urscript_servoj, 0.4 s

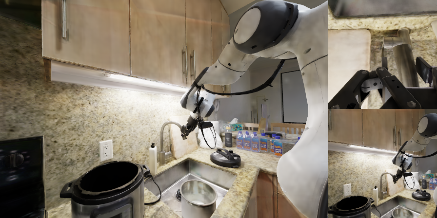R joints -52 10 19 -119 36 156 -59, 589 -359 406, 58 -5 -82, 7 100 -1, 44. Camera 110 327 588, 71 -71 1, -71 -71 -2
servoj([-0.9016, 0.1681, 0.3290, -2.0832, 0.6244, 2.7210, -1.0242])
rq_move(113)

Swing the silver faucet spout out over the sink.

servoj([-0.9253, 0.3639, 0.2990, -1.8144, 0.5701, 2.5899, -1.0994])
